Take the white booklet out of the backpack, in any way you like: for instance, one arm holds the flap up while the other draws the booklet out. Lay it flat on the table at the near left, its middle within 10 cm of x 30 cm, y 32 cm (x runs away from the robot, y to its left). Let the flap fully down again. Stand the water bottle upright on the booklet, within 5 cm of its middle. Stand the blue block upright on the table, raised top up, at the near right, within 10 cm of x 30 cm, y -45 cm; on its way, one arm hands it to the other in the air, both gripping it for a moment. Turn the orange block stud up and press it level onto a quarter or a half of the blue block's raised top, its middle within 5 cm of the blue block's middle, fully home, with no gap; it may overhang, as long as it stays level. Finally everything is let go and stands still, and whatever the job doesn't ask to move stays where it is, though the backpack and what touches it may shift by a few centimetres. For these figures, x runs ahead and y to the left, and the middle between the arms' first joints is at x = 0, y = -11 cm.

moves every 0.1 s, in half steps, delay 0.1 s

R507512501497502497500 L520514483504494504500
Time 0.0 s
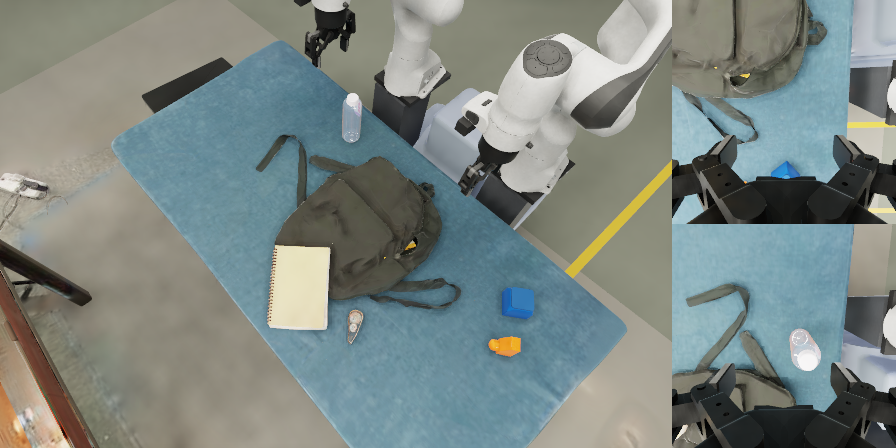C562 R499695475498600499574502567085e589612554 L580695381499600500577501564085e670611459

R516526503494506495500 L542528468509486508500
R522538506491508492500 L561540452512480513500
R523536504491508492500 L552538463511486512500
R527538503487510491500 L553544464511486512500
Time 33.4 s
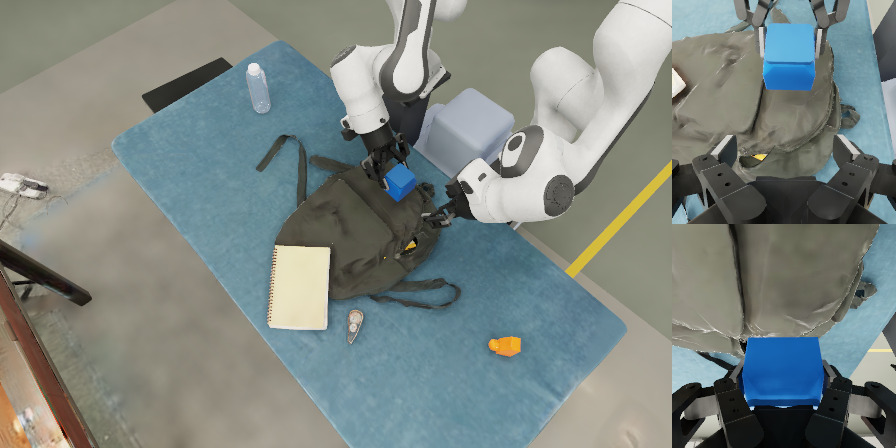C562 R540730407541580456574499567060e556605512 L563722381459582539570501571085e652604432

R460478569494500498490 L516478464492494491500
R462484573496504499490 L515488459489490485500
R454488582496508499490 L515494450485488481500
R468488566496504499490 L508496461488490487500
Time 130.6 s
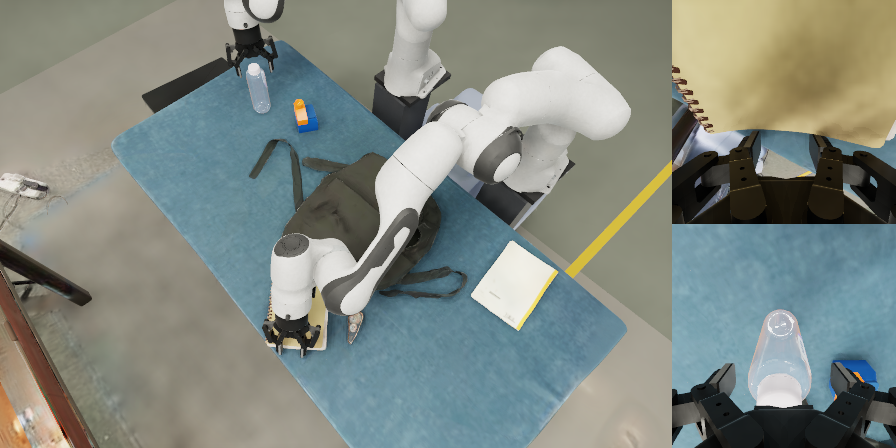C562 R442737506504598482597500524085e535607527 L475768305493589456599502488044e573677395

R495516488 L513506536503494500500
R495512488 L513506536501494499500
R495510488 L513506536501494499500
R494510489 L513506536501494499500
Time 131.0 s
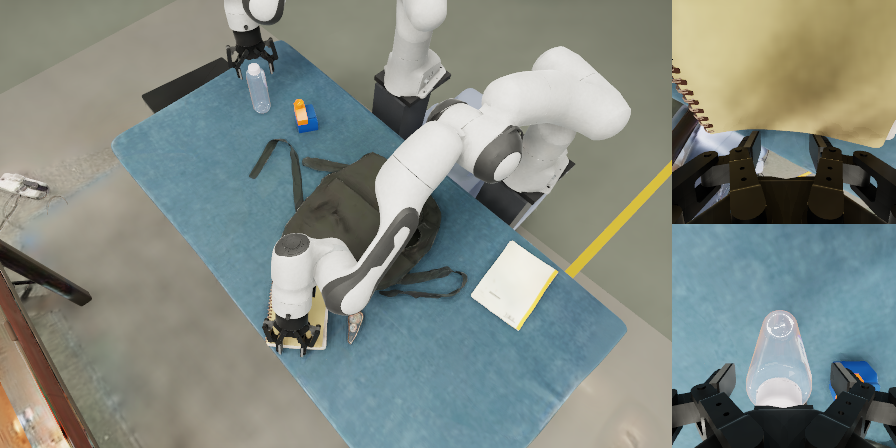C562 R442738505505598482597500524085e534608526 L475768306493589456599502488044e573676396

R494510492 L516506530503494497500
R496508496 L526508515502496494500
R494504498 L537514498501496493500
R494500498 L540520488501498493500
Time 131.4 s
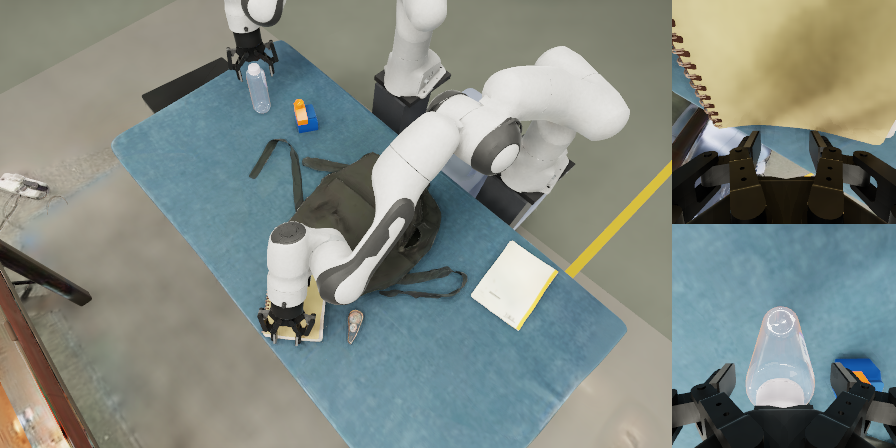C562 R442740504505598480597500523085e533608526 L472766312491590456599505490044e572673398

R494496498 L535522485501498493500
R496496499 L521518489
L505512494
R500500500 L500500500
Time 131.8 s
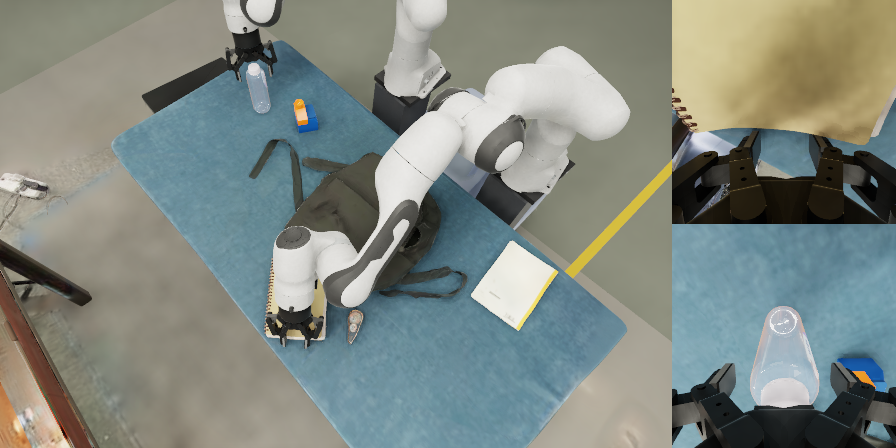C562 R441739504505598480597500523085e533608526 L477768310495590457600502492044e573670398

R500500500 L500500500
hold
hold
hold
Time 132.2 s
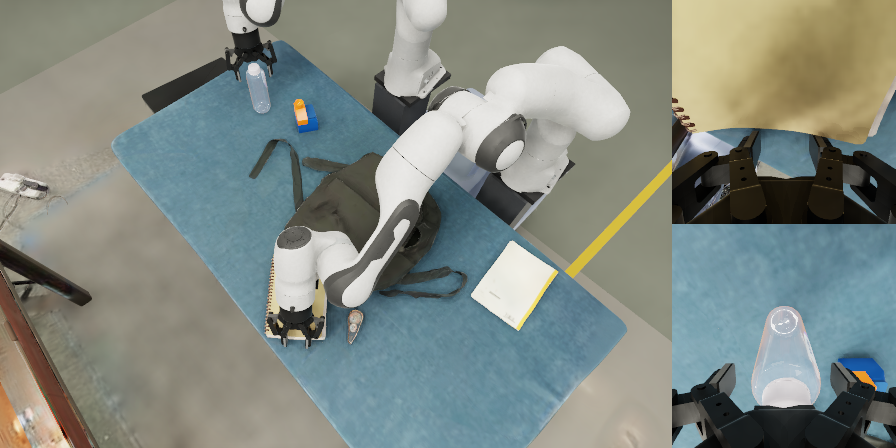C562 R441739504505598480597500523085e533608526 L478768310495590457600501492044e573670398

L494500500
L494500500
R501498501500500500460 L499472489
R501498501500500500460 L503444479
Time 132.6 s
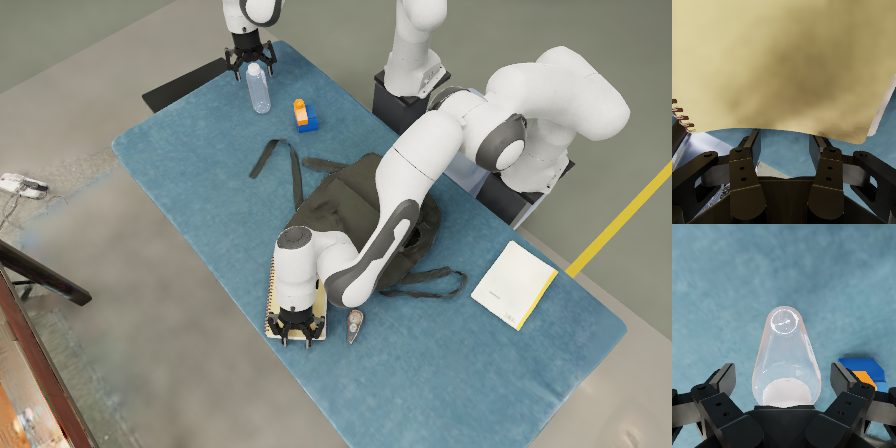C562 R441739504505598480597500523084e533608526 L478768310495590457600501492044e573669398

R501500501500500500460 L508418470
R501500501500500500460 L508428475
R501500501500500500460 L524426482503500497500
R501500501500500500460 L533428490
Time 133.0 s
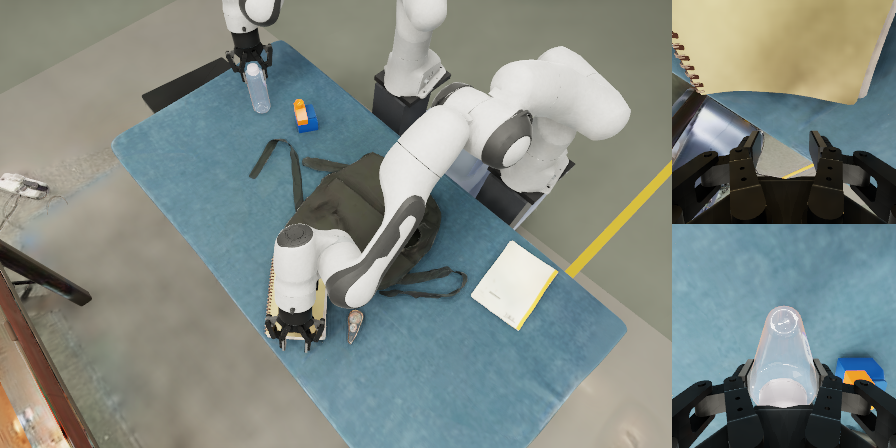C562 R441739504505598480597500523048e533608526 L478757305494589455600503493044e575664397

R501502501501500501460 L544424493504500496500
R503502500501500501460 L538440499505500494500
L547438499505498494500
L551436497505498494500
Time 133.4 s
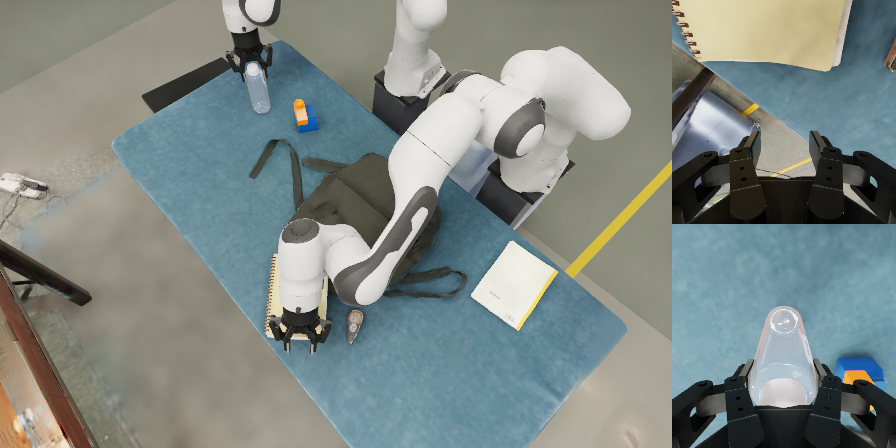C562 R441739504505598480597500523048e533608526 L483747303495589455600503495044e578656397

L559430494504496496500
L549446496504498496500
R503472500 L561450495504498496500
R503442500 L570458493504496496500
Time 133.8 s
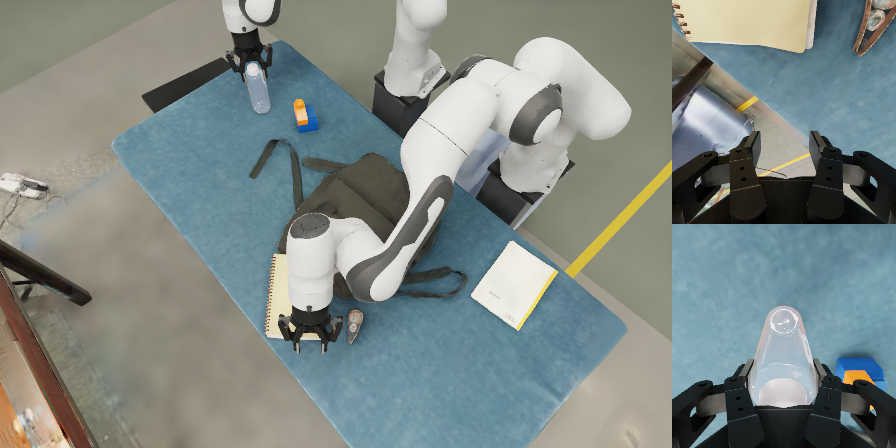C562 R441739504505598480597500523048e533608526 L490738301496589455600503499044e582648398

R503412500 L583458491504496496500
R503410503 L568466493
R503388505 L572468492501498499500
R506380508 L576472490500498500500
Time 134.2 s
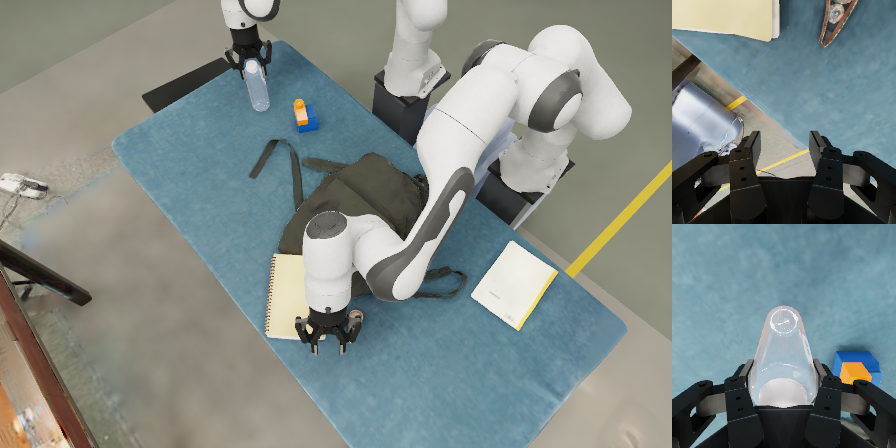C562 R441732502505598479597501524048e537607527 L501734299500590456600502502044e586640399

R508372509 L586474488499496499500
R506394511 L567480490
R520398502 L570478490500496500500
R531404493506500500490 L573476490500494500500
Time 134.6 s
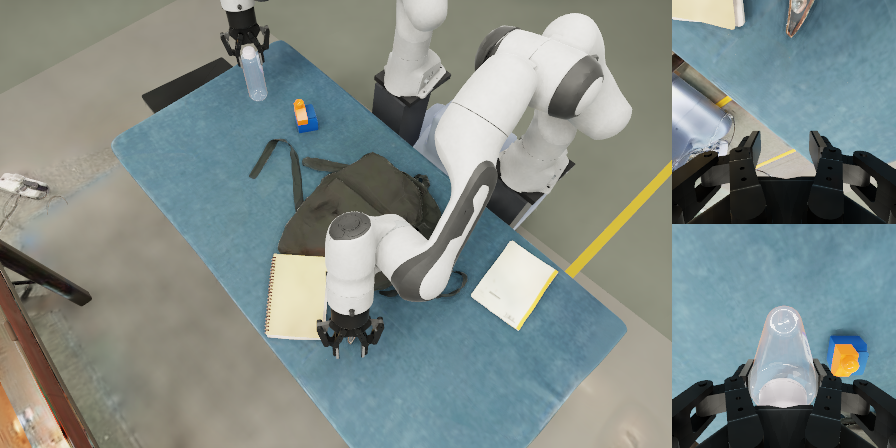C562 R441721501504597478597501524048e544605527 L511731298502590456600501505044e591634400

R543400485506500500490 L584472487499494501500
R536416489506500500490 L564476488
R547428480507496501490 L567474488500494503500
R561444471507494501490 L573472487499494501500
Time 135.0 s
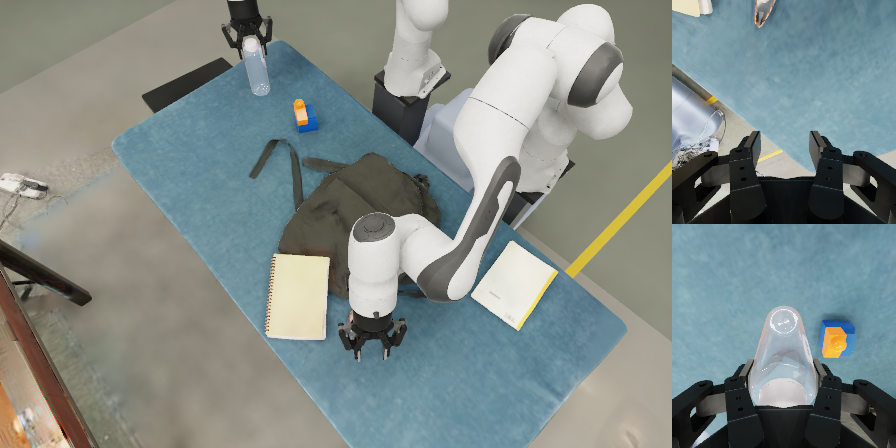C562 R445710497505597476596501526048e552604528 L523729296503590456600500508044e596628401

R576456460508492500490 L581470484499492501500e535464515
R568464472508494500490 L563474486499494501500
R572470470509494502490 L566474486499494501500
R575472470507494504490 L566472489499496501500
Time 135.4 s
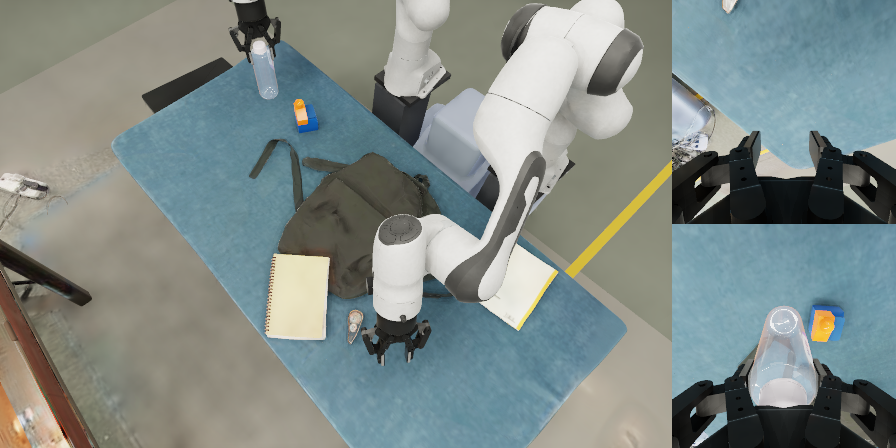C562 R454708489508597478595500532048e558603528 L535726293506590456599500513044e601624403

R581474463506492502490 L574470486499494501500
R566474473506494502490 L559474488
R569474468504494504490 L564472485499496501500
R571474462503494503490 L568470483497498500500
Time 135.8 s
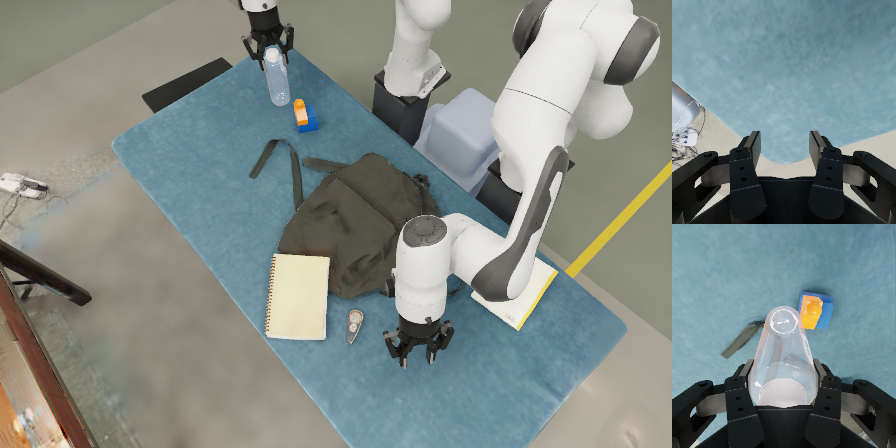C562 R462708483509598480593499538048e563603528 L545724292507590456599500517044e605620404

R578474454503494503490 L580468480497496500500
R564474464 L563472481
R569474462500498503490 L565470481499498501500
R571474459500496503490 L568468480500498500500
